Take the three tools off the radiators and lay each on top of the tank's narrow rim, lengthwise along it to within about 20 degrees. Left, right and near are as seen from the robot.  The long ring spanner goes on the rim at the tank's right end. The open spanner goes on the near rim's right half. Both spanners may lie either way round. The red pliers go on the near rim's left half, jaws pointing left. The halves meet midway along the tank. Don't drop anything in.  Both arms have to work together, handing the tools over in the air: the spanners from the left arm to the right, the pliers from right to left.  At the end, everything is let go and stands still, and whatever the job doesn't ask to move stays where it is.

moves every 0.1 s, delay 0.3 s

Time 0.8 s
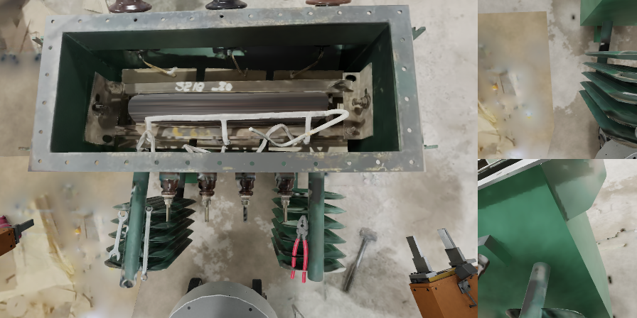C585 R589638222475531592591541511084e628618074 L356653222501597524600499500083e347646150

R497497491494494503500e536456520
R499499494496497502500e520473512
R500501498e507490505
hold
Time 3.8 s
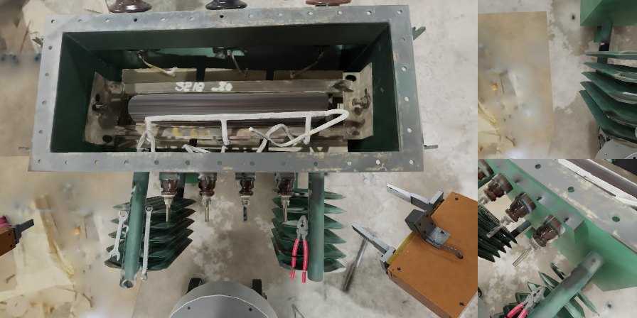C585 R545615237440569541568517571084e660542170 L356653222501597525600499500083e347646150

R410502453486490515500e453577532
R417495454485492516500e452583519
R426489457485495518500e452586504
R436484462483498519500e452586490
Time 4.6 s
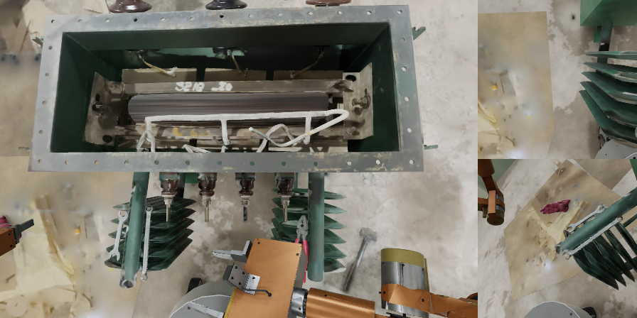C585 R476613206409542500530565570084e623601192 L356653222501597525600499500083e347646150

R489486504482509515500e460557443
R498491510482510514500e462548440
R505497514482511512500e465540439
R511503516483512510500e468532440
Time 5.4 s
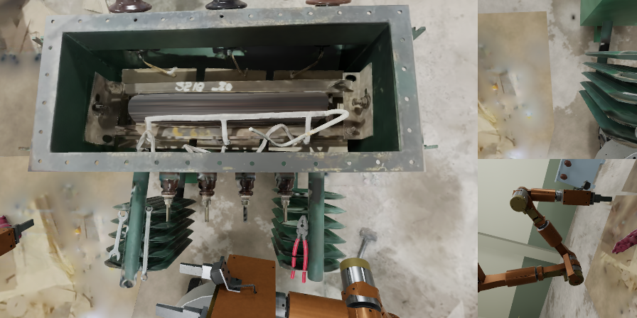C585 R468604209401505514508596525084e592645150 L356653222501597525600499500083e347646150

R517515510490508504500e482506465
R515513507492506503500e486503472
R511510505494505502500e490502480
R506506502496503501500e494501487
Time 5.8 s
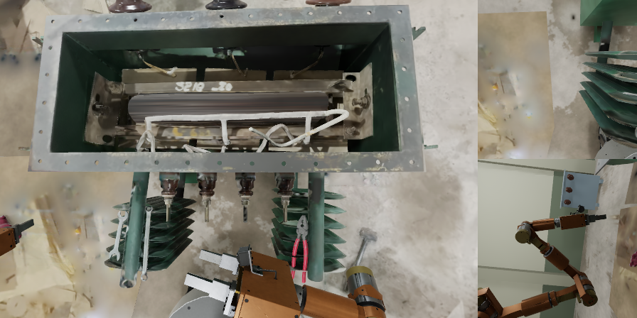C585 R477610215404500528503600508084e583650131 L356653222501597525600499500083e347646150

R502502501e497500495
hold
hold
hold
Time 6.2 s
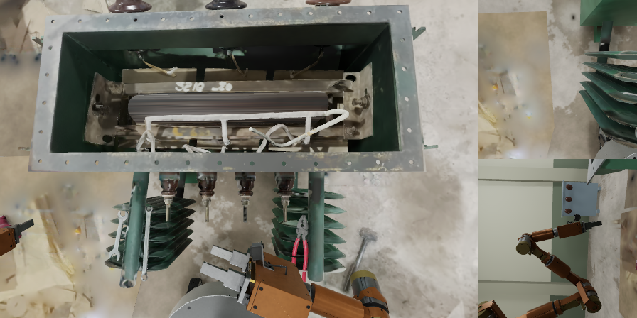C585 R481613217406501533501600501084e580651124 L356653222501597525600499500083e347646150

hold
L509502496499500500460
L518504493498500500460
L530507488497501500462
L537509485496501500479
L547511481495501500492
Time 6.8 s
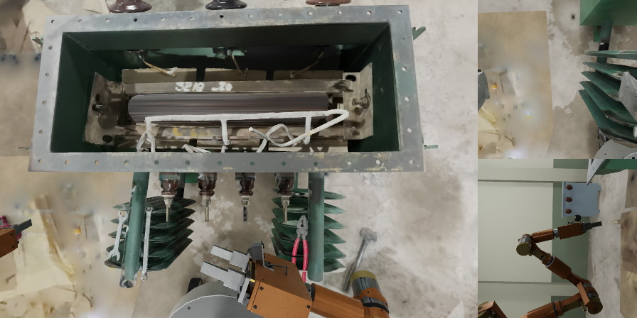C585 R481613217406501533501600501084e579651124 L358653221501597524600499500056e349646149

L553513479495501501500
L556513477494501501500
L555513477494501500500
L556513477494502500500
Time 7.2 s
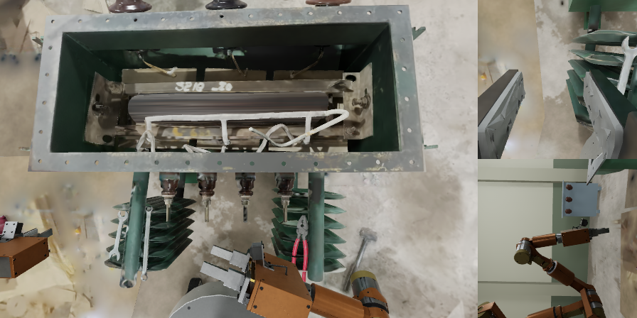C585 R481613217406501533501600500084e579651124 L375657215500598518600500499028e359647147

L556513477494502500500
L555515477495501500500
L554518478495501501500
L546523481495501501500e509499494
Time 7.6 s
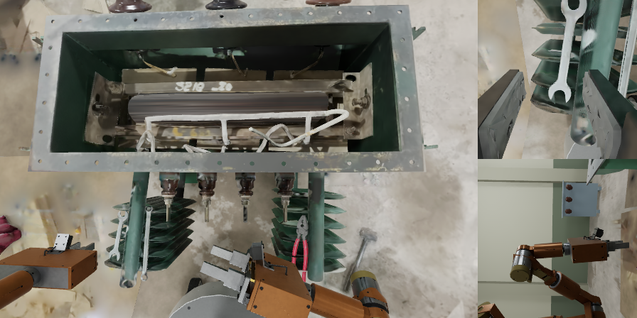C585 R481613217406501533501600500084e579651124 L399663205500600509600500497027e374648142

L538527484496501500500e497500497
L522530489
L513530493498500500500
L506525496e485502501
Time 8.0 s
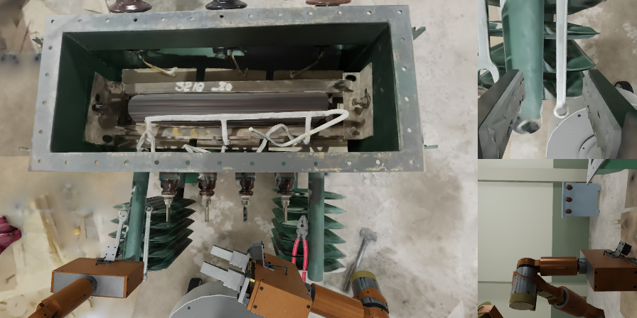C585 R481613217406501533501600500084e579651124 L421671197500600502600501496027e384647138

L502519499e480502507
L498510501
L499502500
hold
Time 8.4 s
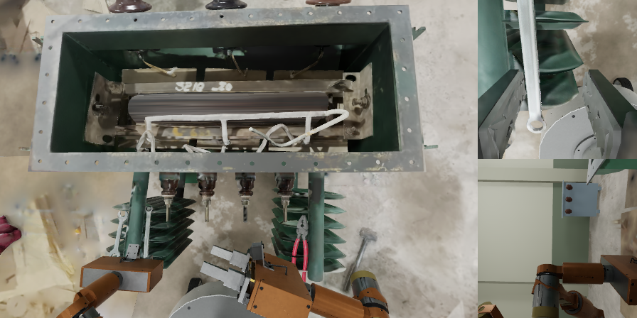C585 R481613217406501533501600500084e579651124 L426682194500600500600500495027e380648136

hold
L497507501
L495514502
L493517501500499499500
L492517500e478502502
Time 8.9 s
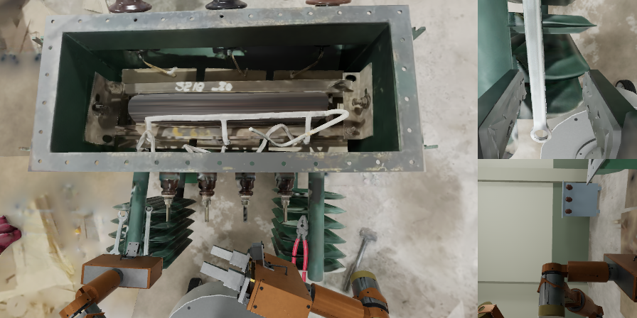C585 R481613217406501533501600500084e579651124 L425684195499600500600501496027e377648137

L493513500e479501506
L494509501
L498505500
hold
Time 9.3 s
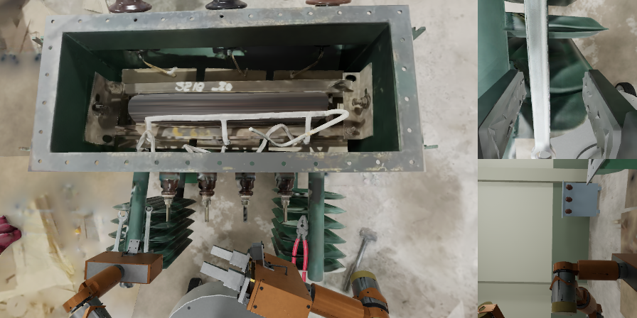C585 R481613217406501533501600500084e579651124 L423691195500600500600500497027e372649136

hold
hold
L499504500
L498508500
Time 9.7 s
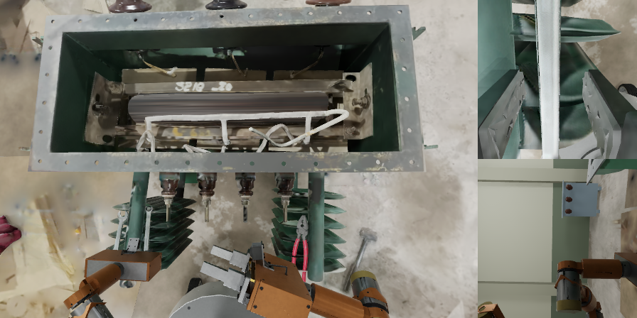C585 R481613217406501533501600500084e579651124 L422692195500600500600500497027e369649136

L499510500
L499510500
L500507500e492499505
L500506500e491499506
L499503500500500500473
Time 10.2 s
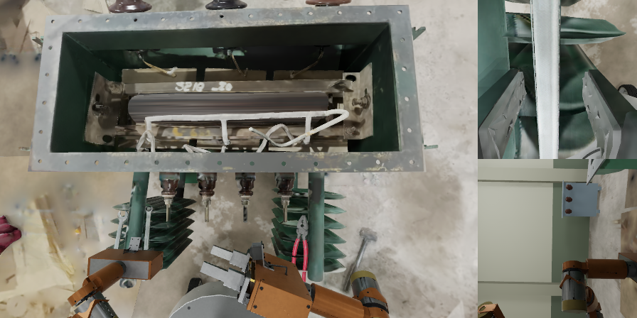C585 R481613217406501533501600500084e579651124 L422696195501600500600499497027e368649135

L499501500500500500473
L500500500500500500489
L500500500500500500489
L500500500500500500489
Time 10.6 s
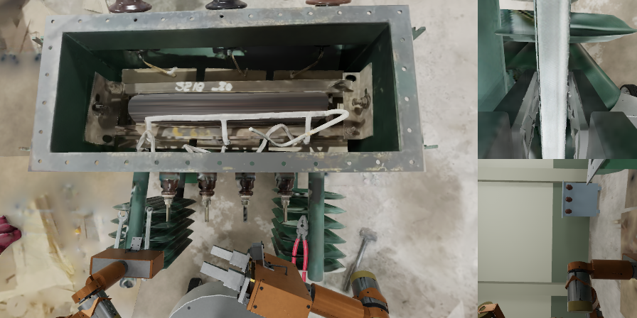C585 R481613217406501533501600500084e579651124 L421698195500600500600500497012e366649136

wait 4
R500500500500500500460 L501491500
R500500500500500500460 L501482500
R500500500500500500472 L502475501
R500500500500500500488 L502471502
R500500500500500500494 L501459503
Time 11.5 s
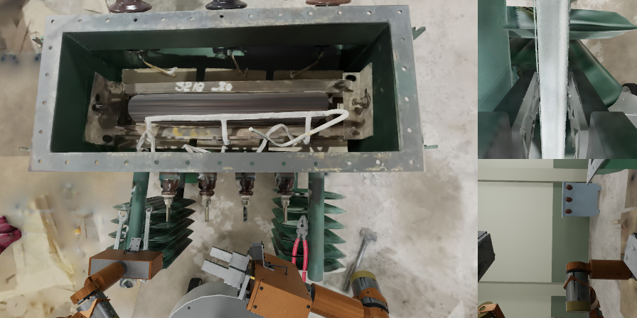C585 R481613217406501533501600500057e579651124 L421696194500600499600500497012e366649137

L501449504e511494525
L509444507500500491490e511494525
L516442510500500483490
L521451510500500478490
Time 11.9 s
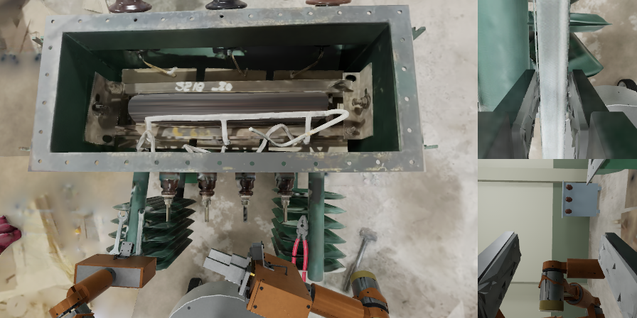C585 R481613217406501533501600500038e579651124 L421681195500600499600500497012e370648142

L525460510500500475490
L525467509500499475490
L525469509500499475490e497501500
L524470509499500475490e493501500
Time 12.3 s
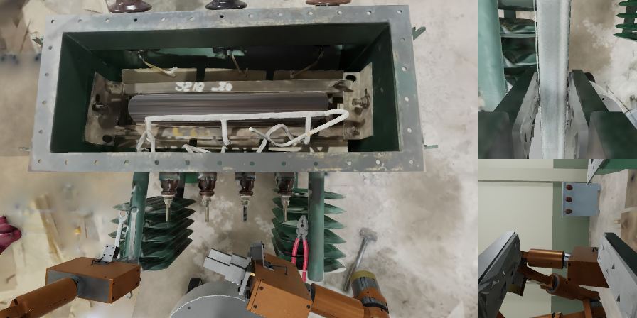C585 R481613217406501533501600500038e579651124 L428659199525597499597475497012e375646149

L522471510499500476490
L523471509500499476490
L524470509500499475490e497503491
L524470508499500475490e493503492
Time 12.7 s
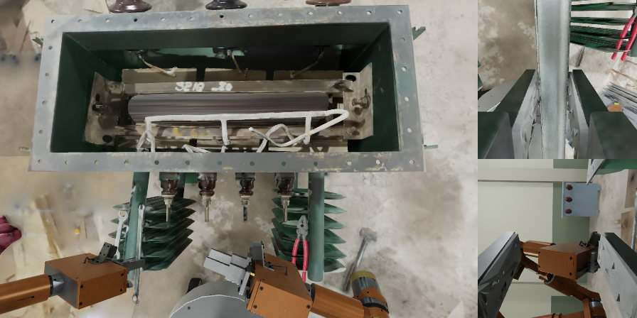C585 R481613217406501533501600500038e579651124 L439647203559581499581441499012e375647147

Re506499501 L522471508499500476490
Re506499501 L522470509499499475490
L523469509500499475490e501503488
R493500503 L521472508500500477490e494503491
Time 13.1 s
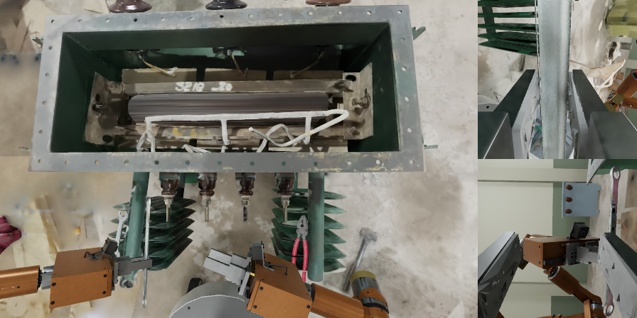C585 R480613216406500533501600500038e579651124 L449633207584554499554416499012e376648144

R486500505 L518477507499500480490
R482499506 L516480506499499483490
R482499507500501501500 L514482504499500485490e496501496
R484499506 L509487503499500489490e485502500
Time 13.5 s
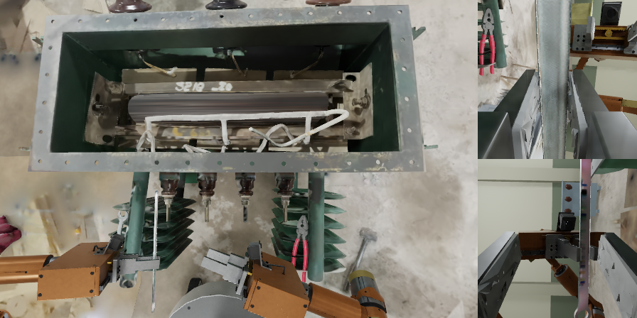C585 R479613217406501533501600500038e579651124 L458621211598522500522402499012e377649140

R486500505 L505492503500500493490
R493499503e500500506 L503496502500500496490
Re505500504 Le495500501
Le494500501
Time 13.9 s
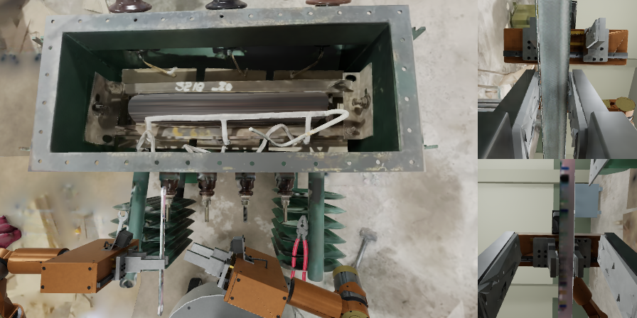C585 R472613219406500534500600500038e573651126 L463615213600503500503400501012e377649138

hold
hold
hold
hold
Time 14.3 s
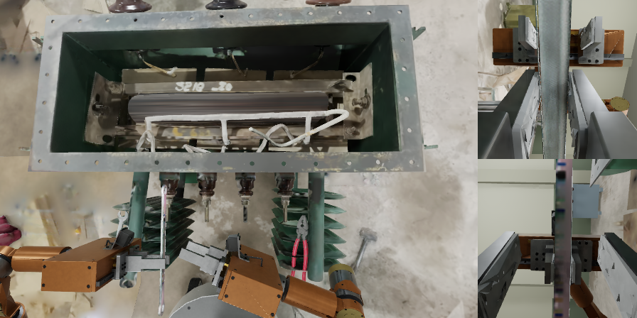C585 R470613220406500534500600500038e572651128 L464614213600500500500400500012e376649138

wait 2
R491502503
R483502507
R480501508
R480500508499499500500
R484500506
R488499505
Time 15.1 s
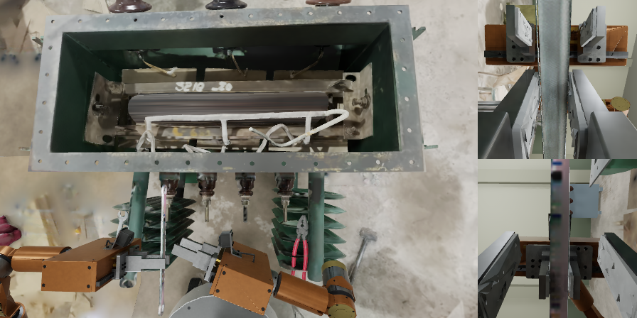C585 R466614222406500534500600499038e569651129 L464614213600500500500400500012e376649138

R494499503500500500463
R498499501500500500463
R499500500501500500483
R500500500501500500489
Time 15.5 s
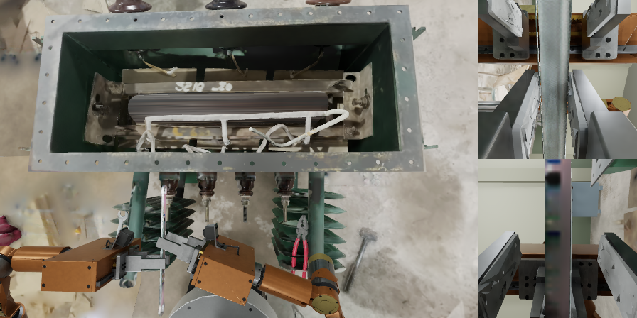C585 R460614224406501533500600499028e564650132 L464614213600500500500400500012e376649138

R500500500500501500489
R500500500500501500489
hold
hold
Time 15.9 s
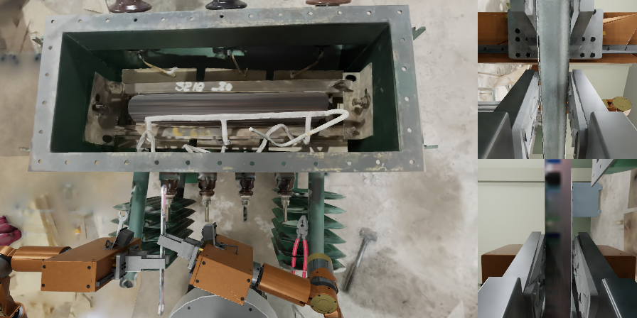C585 R460614224406501533500600499012e564650133 L464614213600500500500400500012e376649138

hold
hold
L500500500500500500519
L500500500500500500519
L500500499500500500509
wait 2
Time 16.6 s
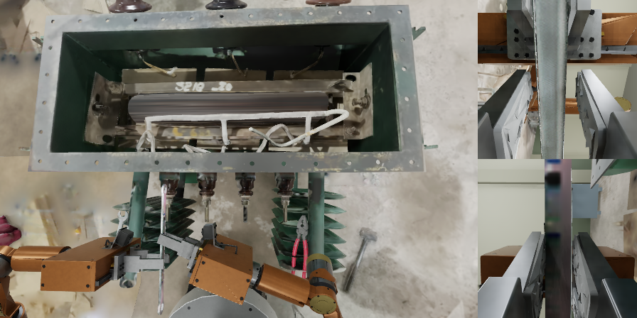C585 R460614224406501534500600499012e564650132 L464614213600500501500400500025e376649138

hold
R514499497500499499490 L486501500500500502500
R527499495500499498490 L472502500
R541499506500500491490 L465509500502501511500
R548496516499500484490 L464517498502502519500e454497521
R553493525500500480490 L466520499503501522500e454493525
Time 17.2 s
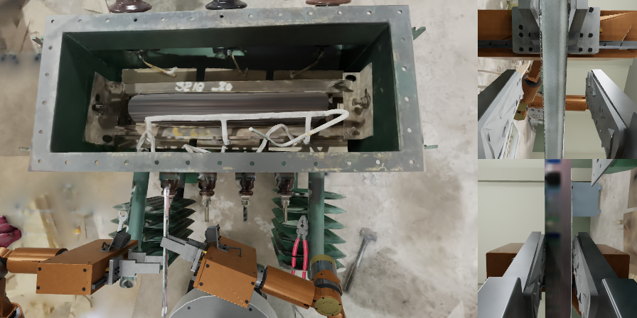C585 R463613223406501533501600499012e567650134 L461613212600501500501400500030e373649139

R555492528501499478490 L469522498503502524500
R556492530501499477490 L470521498502502525500
R556492530501499477490 L470520499503502525500
R556492531500499478490 L469521499503502524500
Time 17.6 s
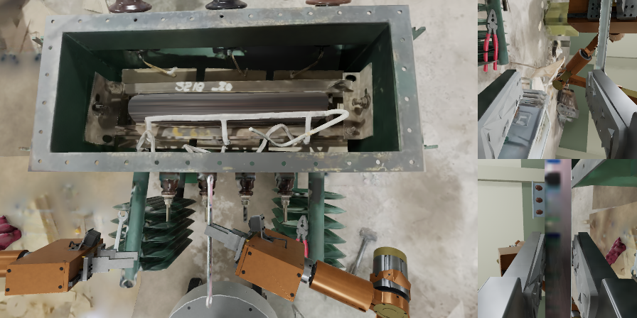C585 R484613230408524532525597497012e584646149 L446621212596528498528404498030e357648146

R556493532500499478490 L469521499503502524500
R556493534500500478490 L469520499503502525500
R555494534500500478490 L469520499503502525500
R554495535500499479490 L470520499502502524500e496487523
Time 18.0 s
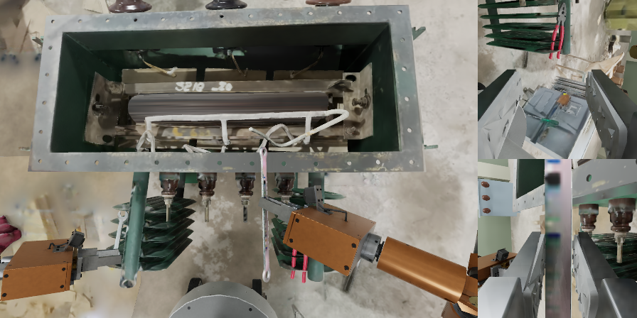C585 R507610242421553530555583498012e603631175 L433631210580560496560420494030e346642158

R553496537500499480490 L470520498502502524500e500488521
R551498539500500481490 L470520498503503524500
R550499540500500482490 L469521499503503525500
R549500541500500482490 L469530499502502524500
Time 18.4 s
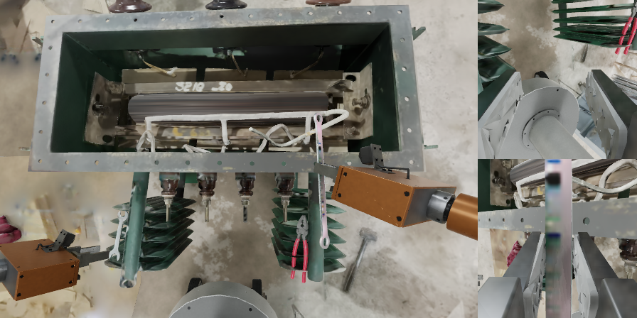C585 R530609257441575529578562498012e615612191 L420640209552585496585448490030e341636168

R548501542500500482490 L470539499502502524500
R547502543500500483490 L475551498502501519500e495506487
R546503543499500484490 L482558498501501514500e494511477
R545503543499500484490 L489558496500501509500
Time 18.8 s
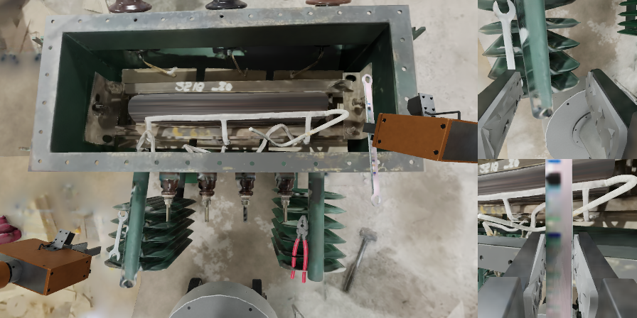C585 R551610274464589529592538499012e619596200 L407650209519598498597481485030e339632173

R545503544500500484490 L494553498500501504500
R537512537500500487490 L496544498
R530521530500500489490 L498536498
R518528518500500493490 L499527499
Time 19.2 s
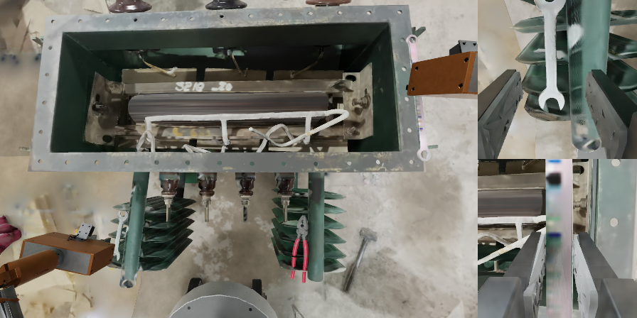C585 R571612293487595528599514499012e616584207 L401674208501600500599499483030e337635167

R508530508 L499520499
R502525502 L500509500e502504493
R501520500 L500503499e503503496
R500510500 L501500499
